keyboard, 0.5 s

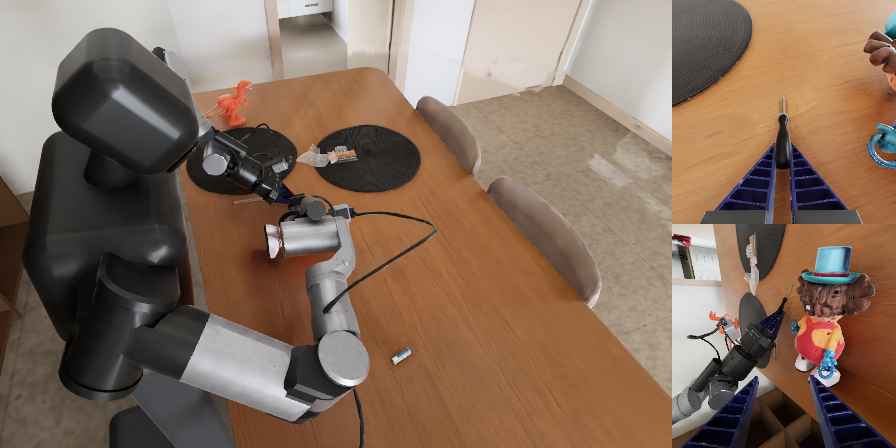R -99 745 747, -14 59 80, 19 81 -56, 56. L -132 902 980, 79 61 1, 1 0 -100, 15. Camera 931, -1 72 70, 100 1 0

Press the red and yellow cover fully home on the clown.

L> a2 f8 w1 x15
